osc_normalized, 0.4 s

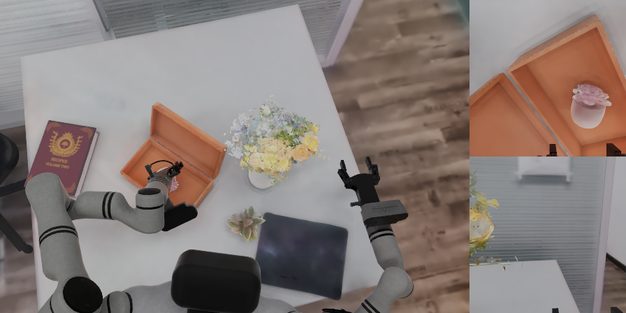R 426 -335 211, 94 23 -25, 24 -97 2, 64. L 377 177 130, 52 10 -85, -48 85 -20, 64. Camera 32 -36 1234, 35 2 -94, 11 -99 2

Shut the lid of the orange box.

[0.000, 0.000, 0.000, 0.000, 0.000, 0.000, -1.00, 0.070, -0.028, 0.254, -0.403, -0.164, 0.065, -0.99]
